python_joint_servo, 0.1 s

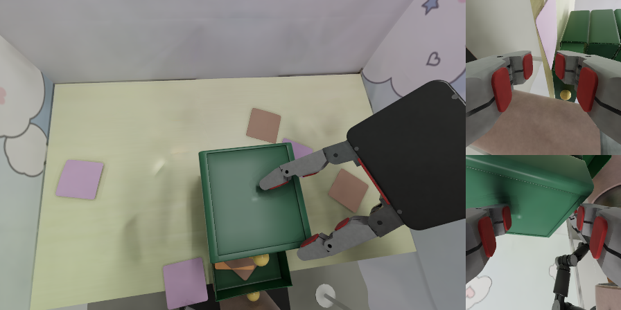R joints -46 104 -119 105 64 -119 -30, 274 -36 246, -26 61 -75, -94 -33 6, 106. L joints -70 -87 -73 -38 16 127 106, 75 153 7, 81 -49 -32, 28 -17 95, 41. Camera 285 102 629, 26 -14 -95, -11 -99 12
right.servo_j([-0.807, 1.820, -2.078, 1.833, 1.111, -2.080, -0.524])
right.gripper.move(0.106)
left.servo_j([-1.220, -1.520, -1.277, -0.670, 0.278, 2.222, 1.845])
left.gripper.move(0.041)

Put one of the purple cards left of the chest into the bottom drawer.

left.servo_j([-1.223, -1.512, -1.276, -0.615, 0.277, 2.200, 1.823])
left.gripper.move(0.038)
